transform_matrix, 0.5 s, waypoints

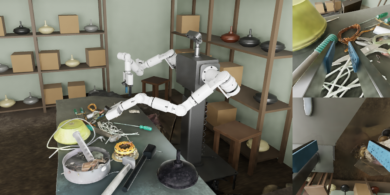R 412 -414 48, 1 3 -100, 3 -100 -3, 94. L 763 80 65, 75 -41 -51, -48 -88 1, 24. Camera 1035 1737 821, -32 -88 -34, -94 34 0
right matrix: 1.000 0.028 0.013 0.412 0.027 -0.999 0.026 -0.414 0.014 -0.026 -1.000 0.048; gripper: 0.094
left matrix: 0.450 -0.479 0.754 0.763 -0.240 -0.878 -0.415 0.080 0.860 0.006 -0.509 0.065; gripper: 0.024

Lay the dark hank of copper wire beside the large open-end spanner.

right matrix: 1.000 0.029 0.013 0.412 0.029 -0.999 0.025 -0.414 0.013 -0.025 -1.000 0.048
left matrix: 0.439 -0.483 0.758 0.786 -0.236 -0.876 -0.421 0.043 0.867 0.006 -0.498 0.026
